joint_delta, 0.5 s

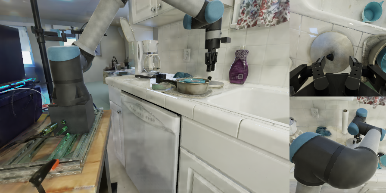R joints -182 -54 78 -116 -91 47, 721 102 106, 4 -1 -100, -76 -65 -2, 56. Camera 232 -642 184, 14 95 -28, 99 -15 -2

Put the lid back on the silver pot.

R511531456532511526500
